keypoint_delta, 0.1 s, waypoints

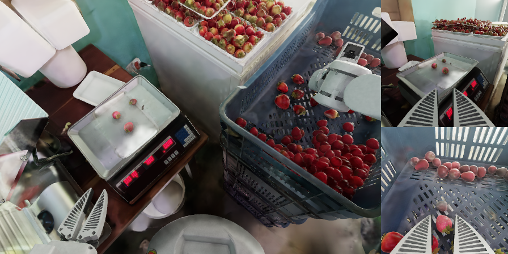R 391 618 427, 40 74 54, 84 -6 -54, 41. L -282 543 69, 7 41 91, 100 3 -9, 27. Camera 767, -8 91 41, 100 9 0

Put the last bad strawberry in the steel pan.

R500500501515499488484502508 L500500501505500499496501500
